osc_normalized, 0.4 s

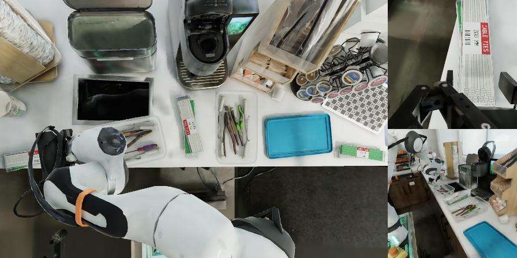R 416 516 63, -12 61 -78, 99 16 -2, 62. Camera 447 205 891, 6 -16 -98, -2 -99 16

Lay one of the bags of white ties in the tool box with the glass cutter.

[0.002, 0.002, -0.059, -0.001, 0.000, 0.002, -0.41]
